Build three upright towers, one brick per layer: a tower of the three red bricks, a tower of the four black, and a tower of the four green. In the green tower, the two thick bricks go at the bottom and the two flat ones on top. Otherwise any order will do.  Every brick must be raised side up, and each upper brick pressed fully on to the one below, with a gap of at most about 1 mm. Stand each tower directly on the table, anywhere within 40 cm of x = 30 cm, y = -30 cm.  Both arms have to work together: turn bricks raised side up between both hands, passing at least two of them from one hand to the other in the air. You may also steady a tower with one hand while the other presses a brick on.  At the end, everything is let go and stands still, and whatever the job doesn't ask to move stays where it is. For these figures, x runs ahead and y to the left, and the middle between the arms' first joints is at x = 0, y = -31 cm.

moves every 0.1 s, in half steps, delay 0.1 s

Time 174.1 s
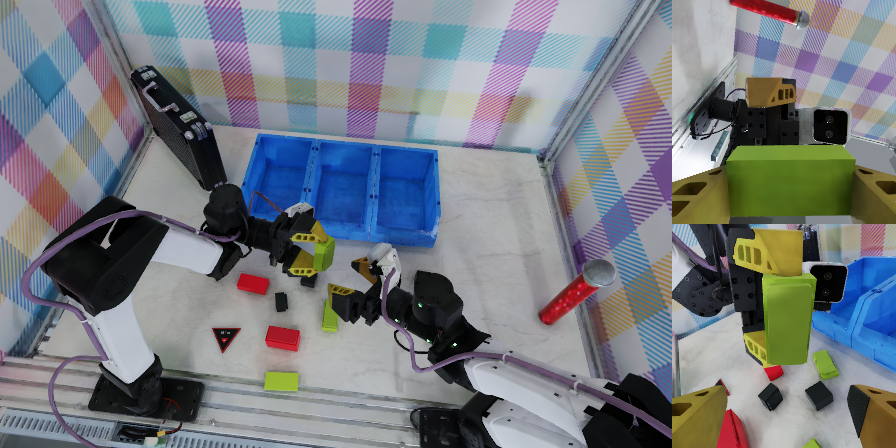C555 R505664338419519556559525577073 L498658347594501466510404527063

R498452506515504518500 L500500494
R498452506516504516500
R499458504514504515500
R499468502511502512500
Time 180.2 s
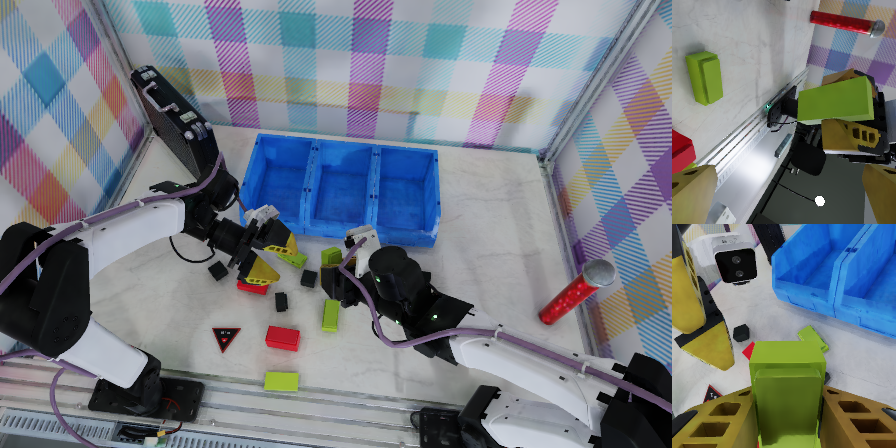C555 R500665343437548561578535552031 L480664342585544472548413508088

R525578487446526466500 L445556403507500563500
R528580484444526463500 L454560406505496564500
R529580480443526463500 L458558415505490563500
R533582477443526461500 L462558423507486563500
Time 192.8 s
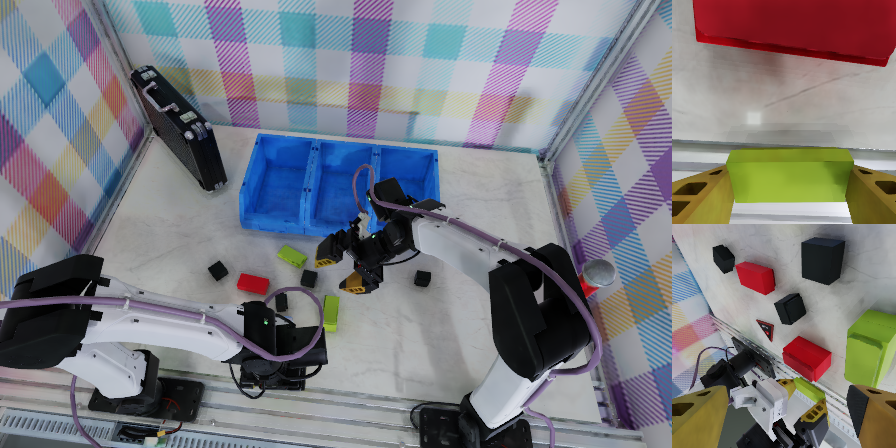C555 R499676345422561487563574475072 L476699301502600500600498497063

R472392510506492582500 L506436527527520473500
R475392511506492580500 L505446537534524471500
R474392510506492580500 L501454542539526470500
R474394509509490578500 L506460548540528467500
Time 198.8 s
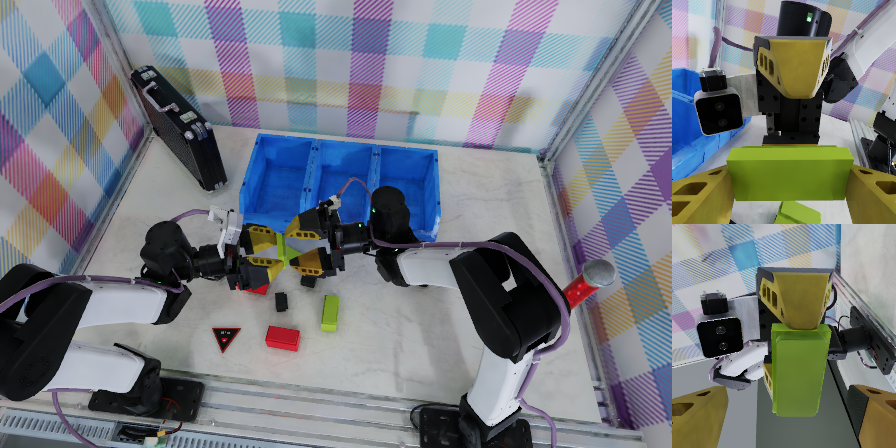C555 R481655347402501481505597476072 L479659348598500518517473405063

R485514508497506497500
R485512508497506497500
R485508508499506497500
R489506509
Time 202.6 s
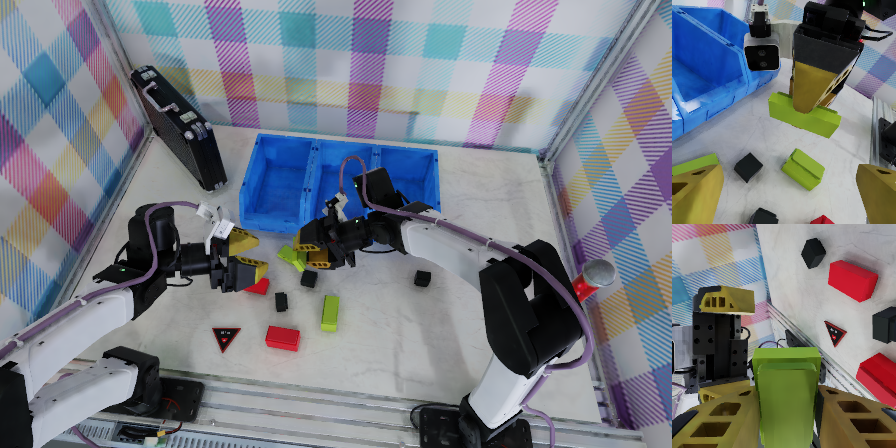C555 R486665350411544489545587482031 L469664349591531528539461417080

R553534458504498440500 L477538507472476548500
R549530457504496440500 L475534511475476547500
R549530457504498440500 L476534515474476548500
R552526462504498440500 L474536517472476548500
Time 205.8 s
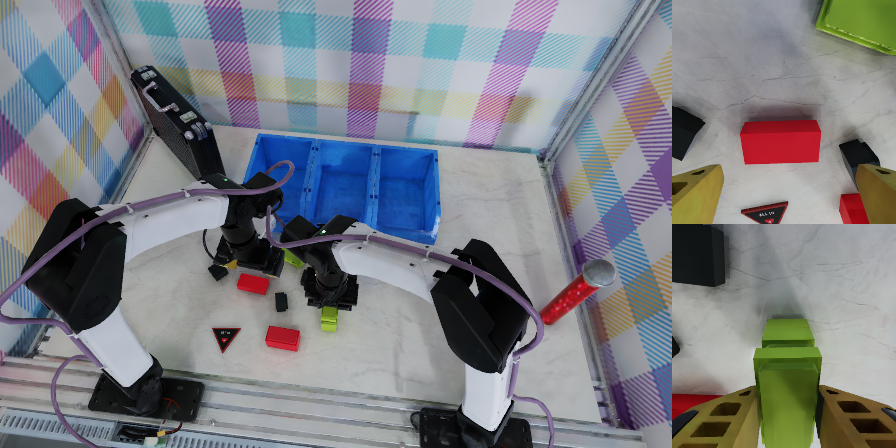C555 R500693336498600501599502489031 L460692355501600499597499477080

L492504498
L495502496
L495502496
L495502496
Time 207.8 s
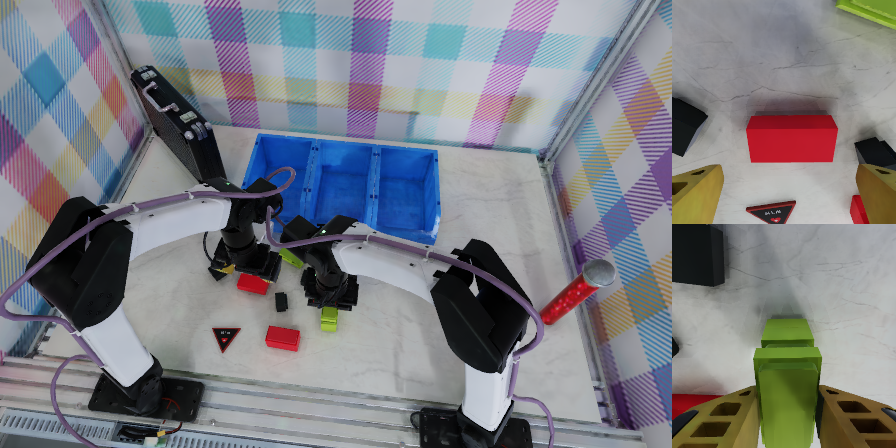C555 R500693336498600501599502489031 L457696353497600496597502477080

R498504499 L512526516510500495500
R498504499 L515520519511500493500
R498504499 L514518521511500493500
R498504499 L513522519508498494500
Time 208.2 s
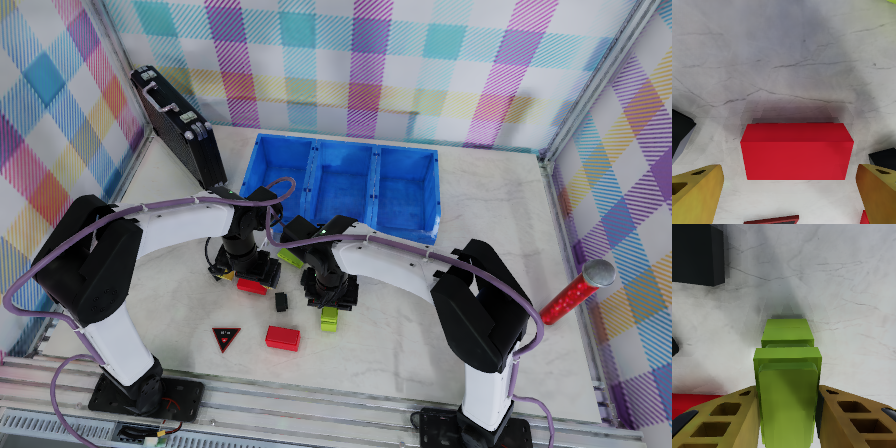C555 R500693336498600501599502489031 L457700352497600496597502477080

R498504499 L512522516508498494500
R498504499 L512520516508500494500
L512518516508500494500
L511518518508500494500
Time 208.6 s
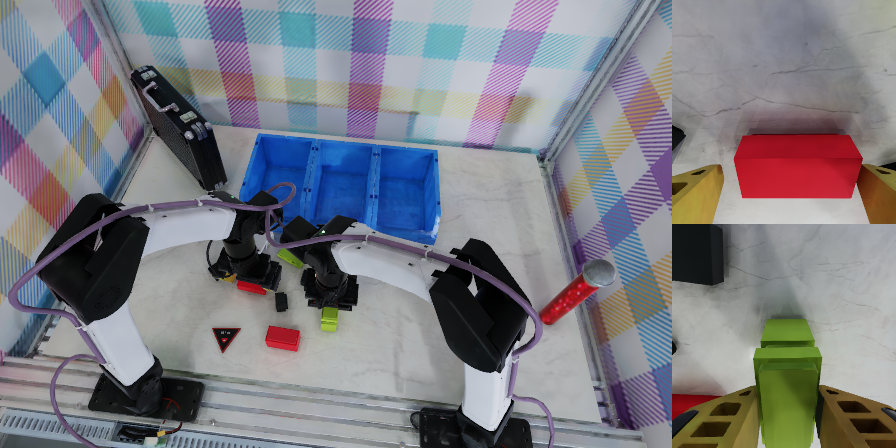C555 R500694336499600501599501490031 L457703352497600496597502477080

L512514516508500496500
L512508516508500496500
L512504516508500496500
L510502516508498496500
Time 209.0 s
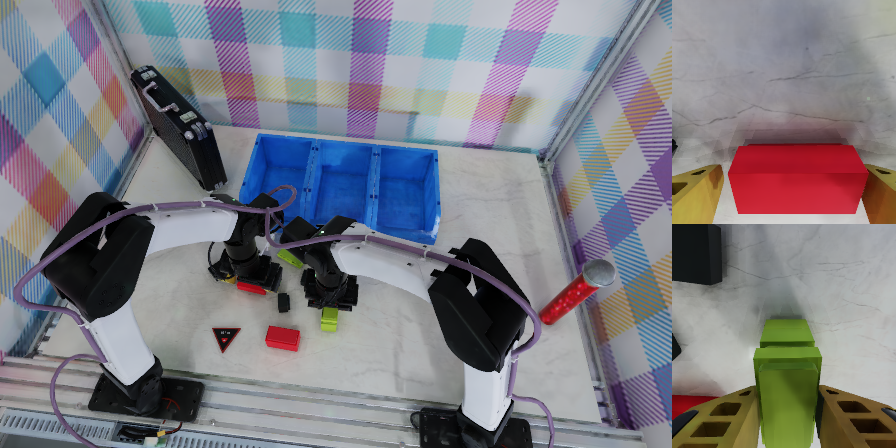C555 R500694336499600501600501490031 L457705352497600496597502477080

L508502515508498496500
L508502515508498496500
L506500513506498495500
L506500508
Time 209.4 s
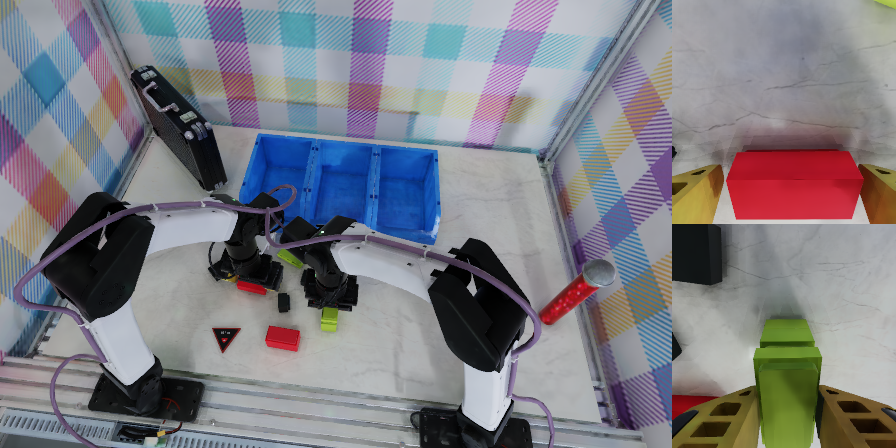C555 R500694336499600501600501490031 L458705353498600498597501477080

L503500505
hold
hold
hold
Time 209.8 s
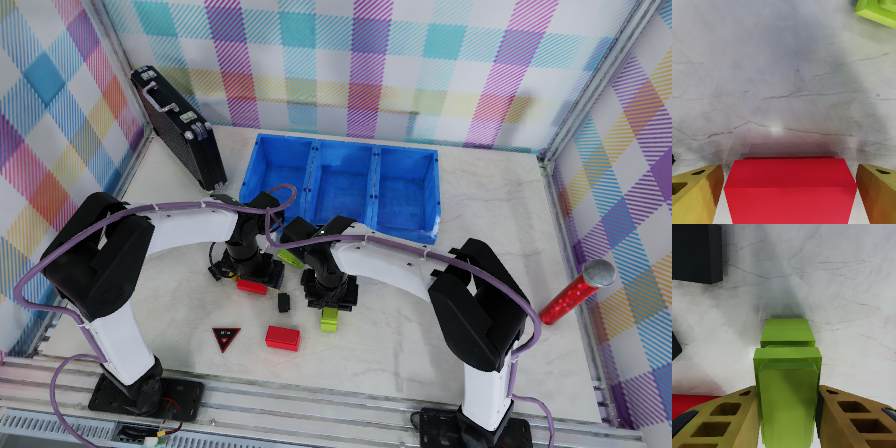C555 R500694336499600500600501490031 L458705354499600499597501477080

hold
R500506500501500498500
R503512499499500497500
R503516497497500495500
R505518497497500495500
R505520497497500495500
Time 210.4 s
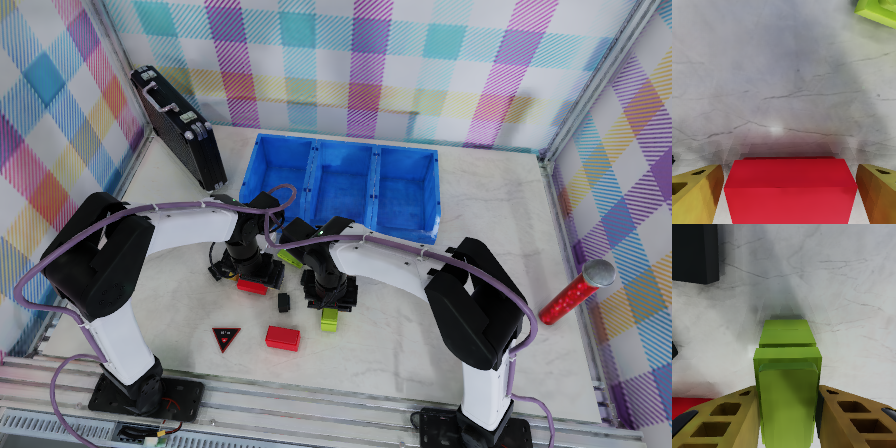C555 R500695336500600499600500490031 L458705354499600499597501477080

R505520497495500494500
R505524497496500492500
R506524495495500494500
R506524495
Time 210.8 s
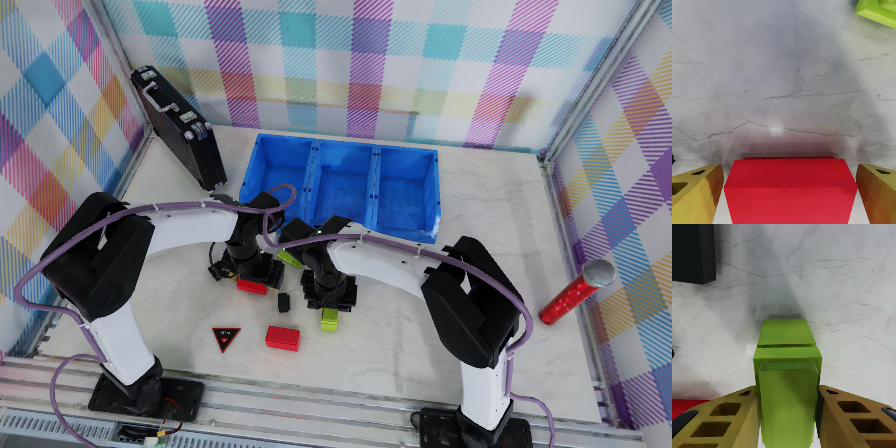C555 R500695336501600498600499490031 L458705354499600499597501477080

R506524495
R506524495
R505524497
R505522497
R506522495
R506522495
R506524495
R505522497
R505522497
R506522495
R506522495
R508528496497500495500
R508534494496500492500
R508532494496500492500
R508532494496500492500
R508526494495500494500
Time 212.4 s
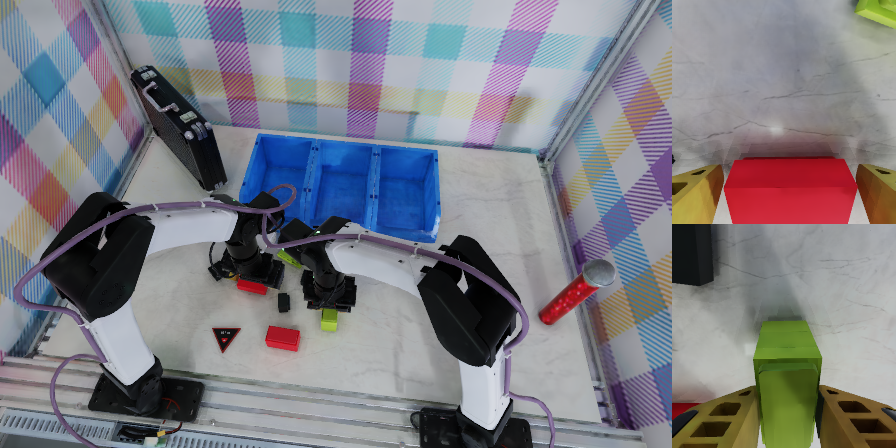C555 R500696336502600498600498490031 L458705354499600499597501477080

R508526494495500494500
R508526494495500494500
R508526494497500495500
R508526494497500495500
R508526494497500495500
R508526494497500495500
R508526494497500495500
R508526494497500495500
R508526494495500494500
R508526494497500495500
R506514495499500497514 L501500498500500500487
R505504497502500501506 L501500498500500500487
R503494499503500503520 L498500499500500500482
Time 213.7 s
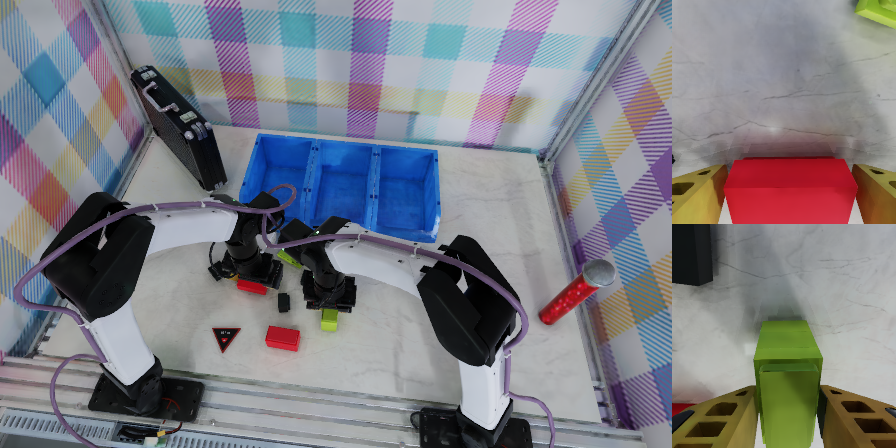C555 R500697336502600497599498490037 L458705354499600499597501477071

R499482502506500506514 L498500499500500500488
R497472503508500507510 L500500500500500500493
R494460506508500509500 L501500498500502500494
R493438508510500509500 L501488503502500501494
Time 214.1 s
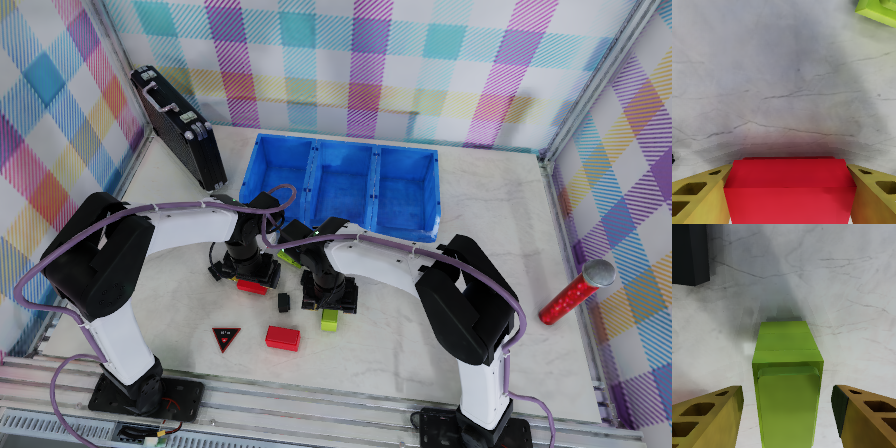C555 R500697336502600497599498490053 L458706354499600499597501477063

R491416510510500509500 L505474506503500499504
R493404508513498512500 L506450506502500494500
R501402503515496513500 L510424509501500492500
R511420497522490517500 L525412512499500477500
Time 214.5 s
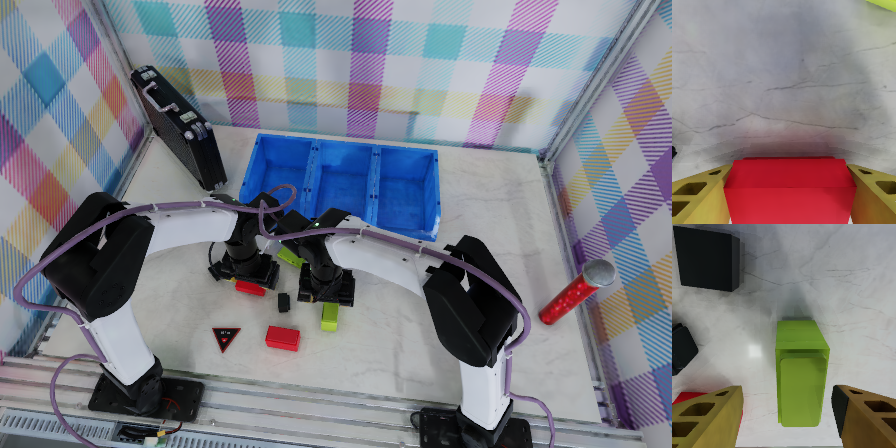C555 R498690337499600500600501490053 L458704353498600497597502477063

R513432498529482522500 L536412512494498465500
R517450499538478527500 L539428502487498456500
R513460506543474530500 L544438495480500450500
R505464518548474534518 L552440494480502445500
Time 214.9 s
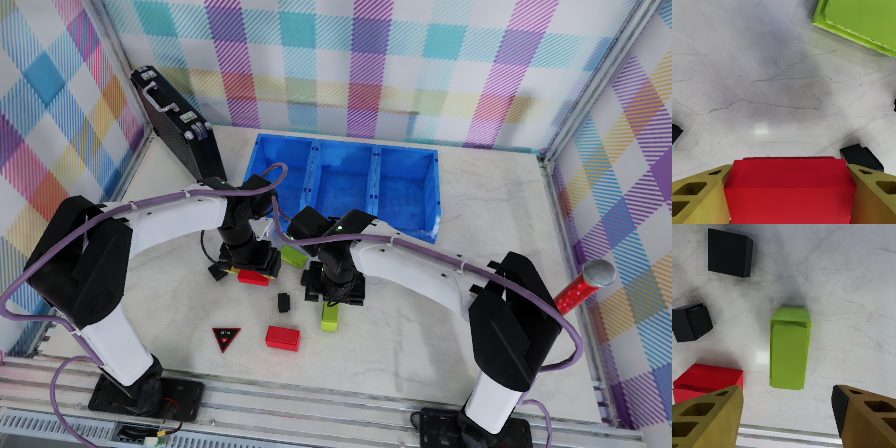C555 R501683335490599508599511498053 L461695354511599493597488481063

R495460528553472538518 L561436494481502440500
R493458534557474539510 L566434498482502438500
R493456534556474541500 L566432498483502436500
R493452536558474542500 L568432498483502436500
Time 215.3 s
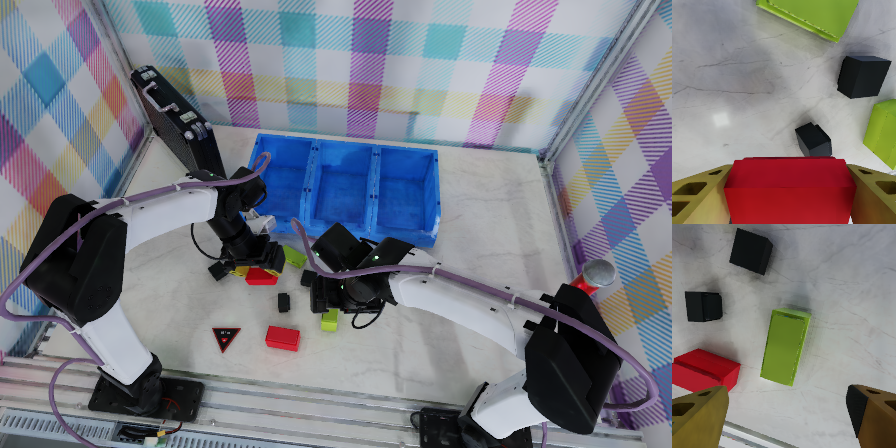C555 R504682332474594522596523514071 L467691352534592481592464486063

R494448538558474544500 L568432498483502436500
R489444534557474545500 L569434501483502436500
R487442534556472547500 L568438503483500434500
R486438531558470548500 L568442505483500434500
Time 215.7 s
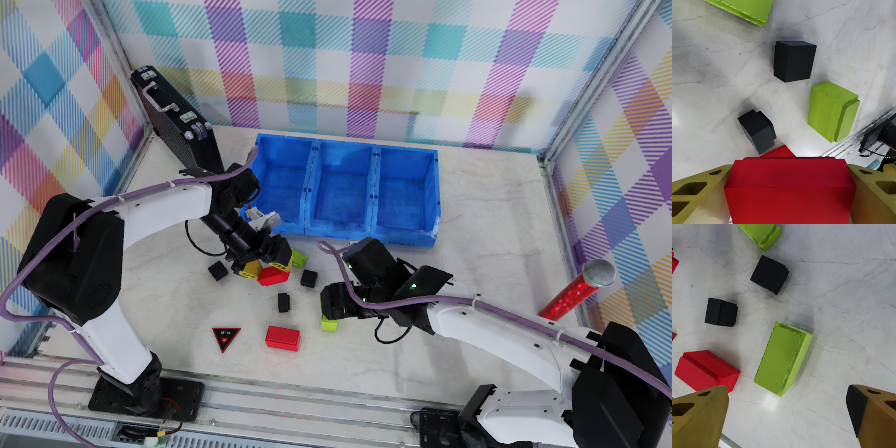C555 R507681334458584535589533531071 L474684349556578472580441494063

R486436529558470548500 L567446507481498433500
R485432527560470549500 L566450504481498433500
R484426524560468549500 L562452503479496434500
R484424522562468549500 L562450503479496433500
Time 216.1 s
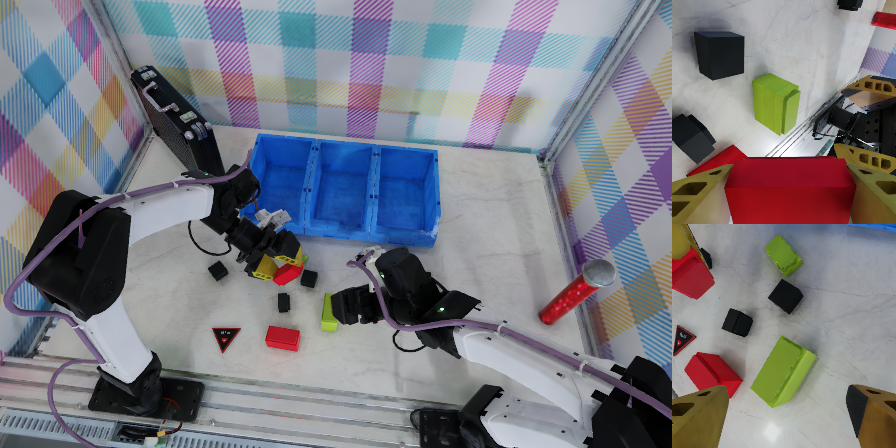C555 R510681335443571542581539544071 L481679348572561467565424500063

R485418520564466550500 L563446505479496433500
R486416517566466550500 L564444504480498431500
R488410513568466549500 L564440504480500431500
R489408509570464550500 L567438500486502433500
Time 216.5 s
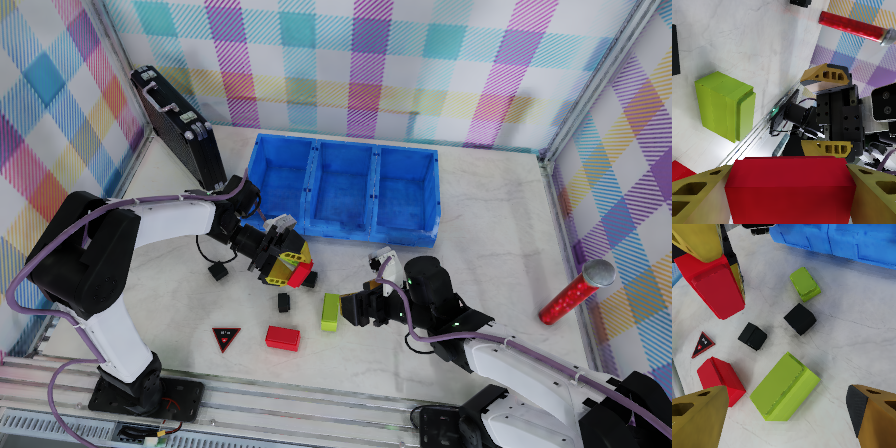C555 R511680337426550545566543561071 L488676347588534465542411519063

R490412505569466547500 L566430504493504435500
R491418501559472538500 L556430503499506443500
R490414497562472536500 L549438492501508452500
R490408499565472540500 L544440480501510456500
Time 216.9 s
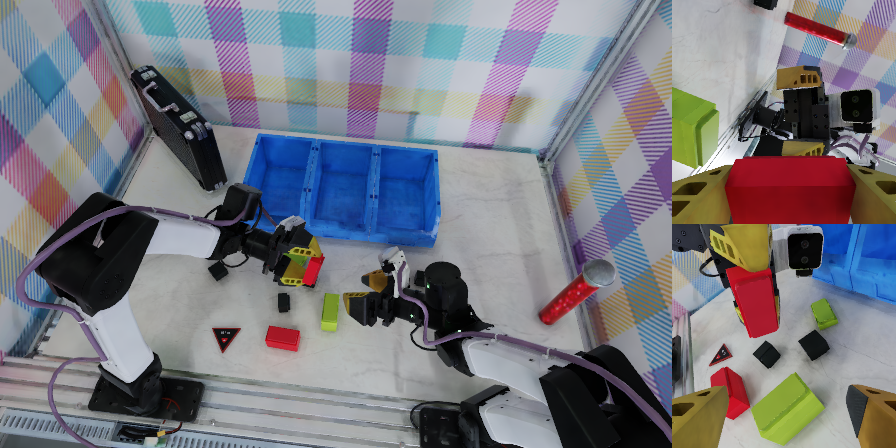C555 R511678339414529542551542575071 L495675349593517468527408527063

R487424500557476533500 L533440475506510462500
R485426495550482527500 L526440472511510466500
R481416494547486523500 L515444473514510471500
R485424495539490521500 L509450480516508476500
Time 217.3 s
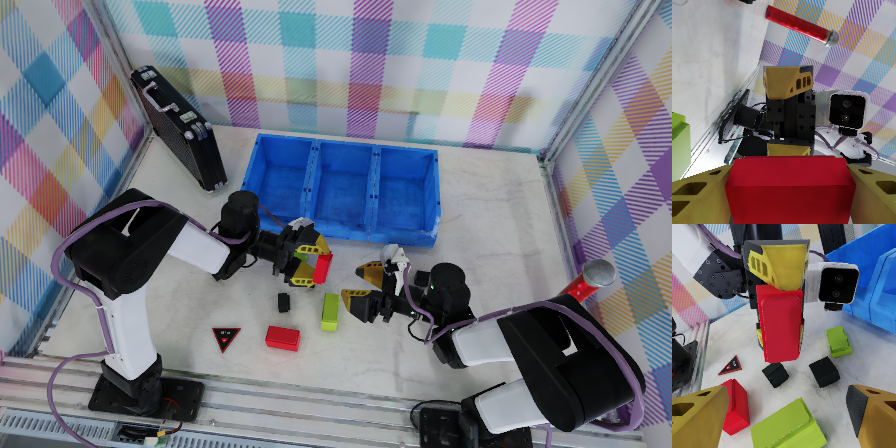C555 R510675341408514538540536584071 L499673348594507467518407533063

R484438499531494516500 L504458489519506481500
R481444500525494514500 L501470492517506486500
R481444500523496514500 L501480492516506490500
R487446502521498513500 L501486492513506492500
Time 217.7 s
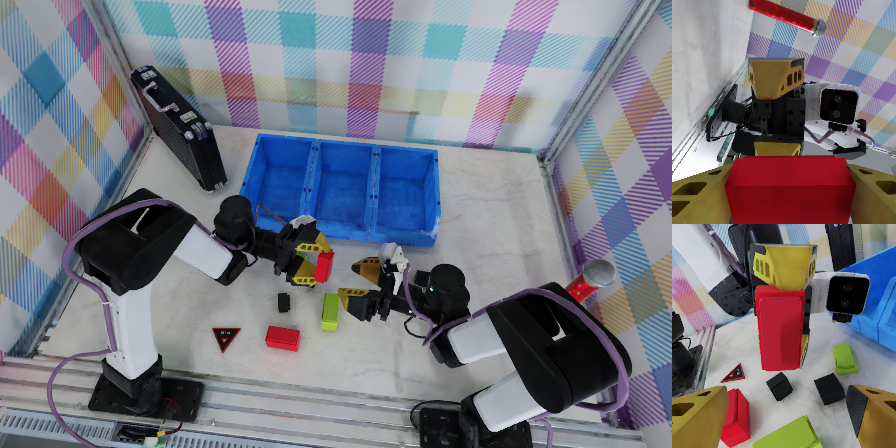C555 R508673341407509536537532587071 L499669347594502466513406531063

R491450501522498511500 L502486492513504492500
R495452503520500510500 L502486494513504492500
R497452503520500510500 L503490497511502493500
R497454501520500510500 L503494499508502496500
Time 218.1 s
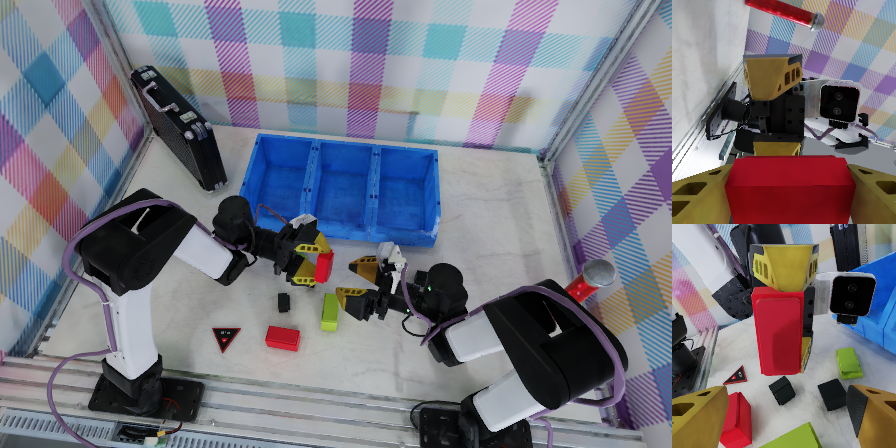C555 R507673341407508535535531588071 L499667346593501464512405528063

R497454501520500510500
R497458501518500510500
R497464501515500507500
R497474501511500506500
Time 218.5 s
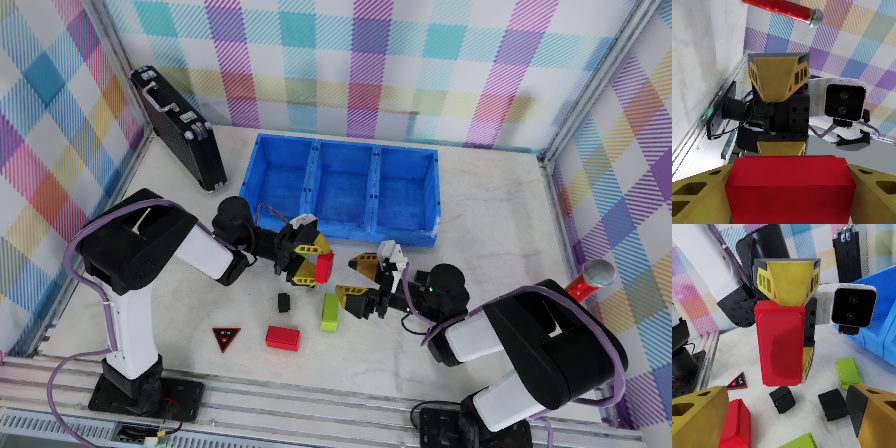C555 R506670341406504535534528590071 L499667346593501464511404526063

R500482500507502504500
R502488501
R502494501
hold
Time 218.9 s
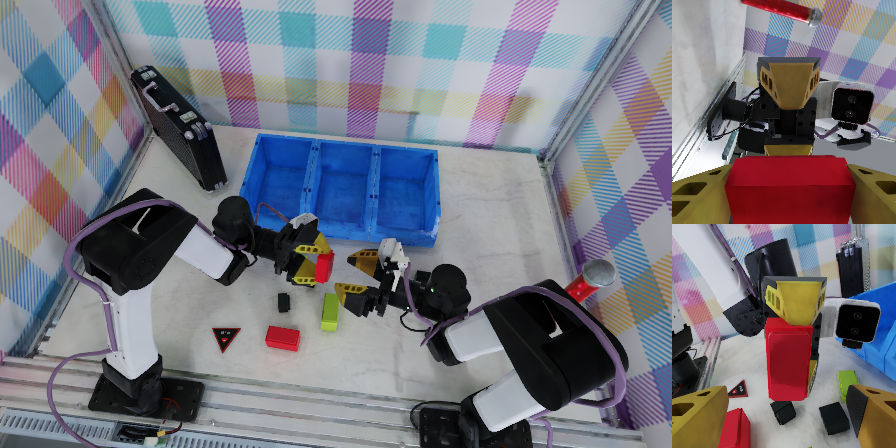C555 R506667341406501534533525591071 L499667346593501464510404525063

R502504501
R502506501
R502506501
R501506498
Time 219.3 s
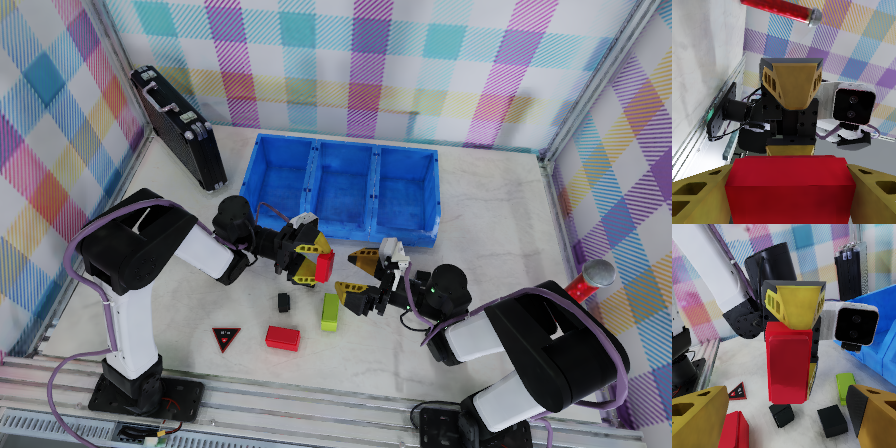C555 R506666341406500535534525591071 L500667346593501464510404525063

R501506498
R501506498
R501506498
R501506498
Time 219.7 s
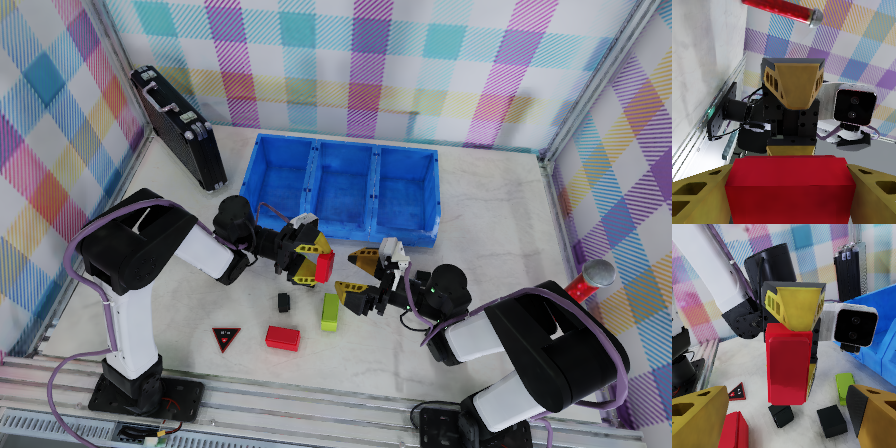C555 R506666341407500536534525591071 L500667346593501464511404525063

R496506501
R489508503
R476508509496498499500
R470508516
R470506522497500501500
R473504525
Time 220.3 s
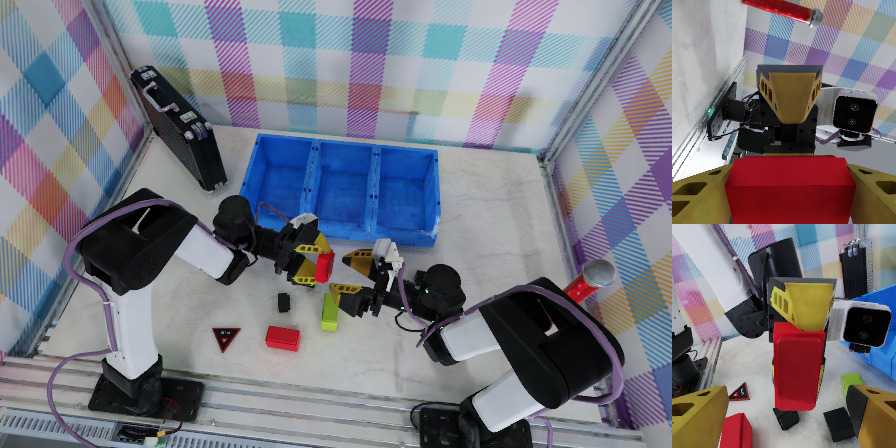C555 R503667341406501534533525591071 L500667346593501464511404525063

R476504522
R479498521
R479496519
R481498519
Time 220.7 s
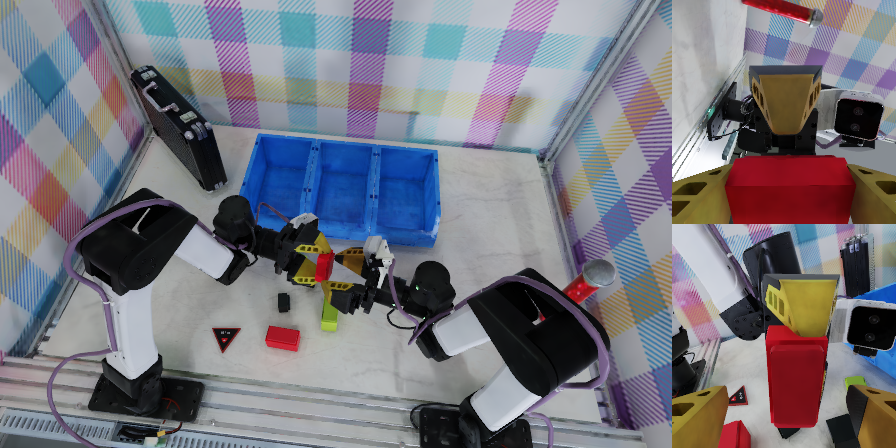C555 R500668342406501534533527591071 L500667346593501464511404525063

R482498517
R482496517
R486498517
R489500513
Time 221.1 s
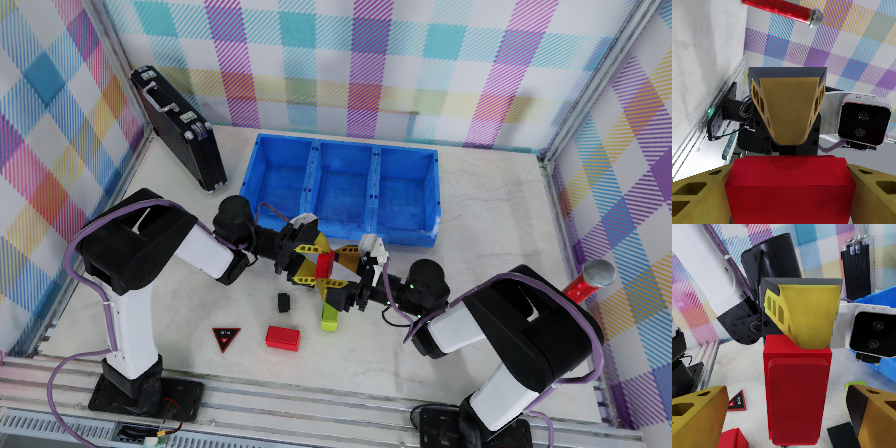C555 R497667343406500534533526591071 L500667346593501464511404525063

R494502513
R494502511
R494502511
R494502511
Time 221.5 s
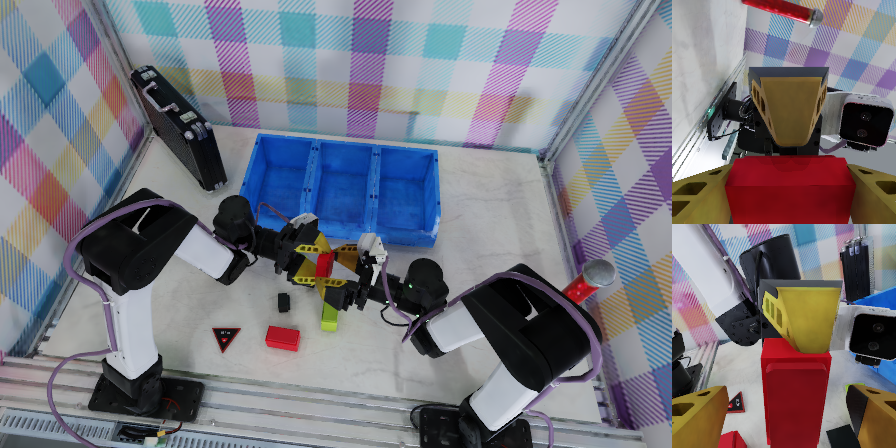C555 R497668344406501535534526590071 L500667346593501464511404525063

R495500509
R497498503
hold
hold
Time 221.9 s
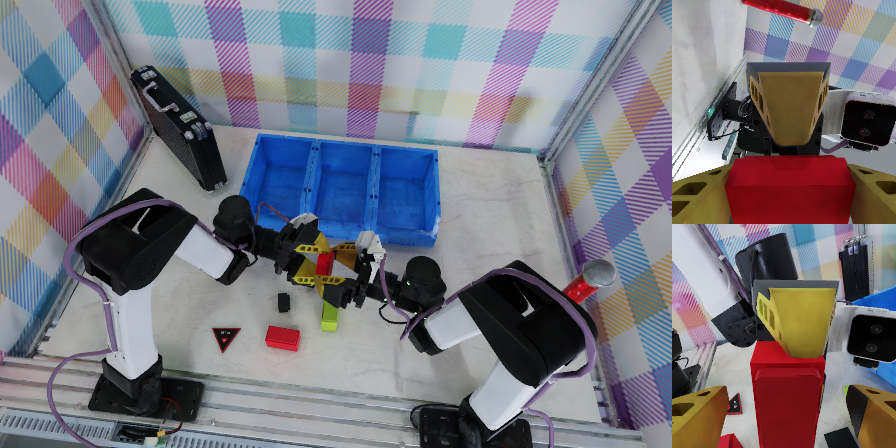C555 R496668345406501535534526590071 L500667346593501464511404525063

hold
R498500499500500500468
R497498501500500500468
R497500501500500500467
R497500501500500500484
